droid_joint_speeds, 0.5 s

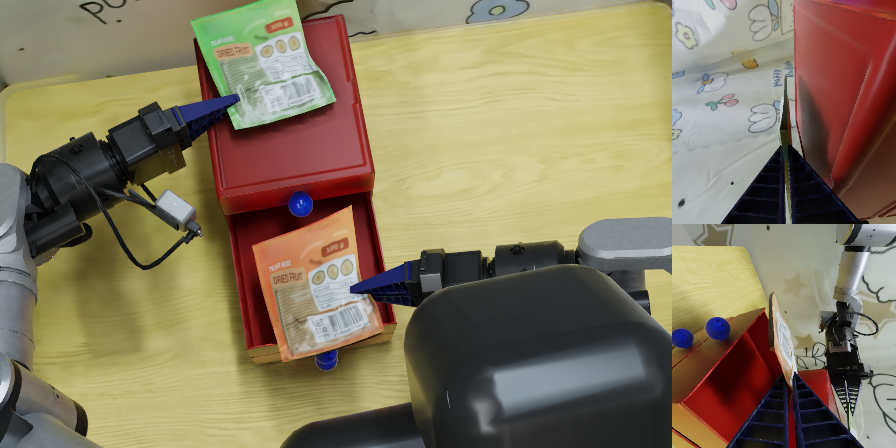R joints -37 -67 71 -127 9 -5 -111, 246 40 209, 12 96 -27, 33 22 92, 8. L joints -45 52 -44 -52 -13 -69 116, 491 139 250, 26 -96 -5, 3 6 -100, 6. Camera 48 109 1266, 26 -6 -96, -21 -98 0

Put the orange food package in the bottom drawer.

[0.10, -0.44, -0.15, -0.03, 0.03, -0.42, -0.10, 1.00, 0.01, 0.00, 0.00, -0.01, 0.00, 0.01, 0.00, 1.00]
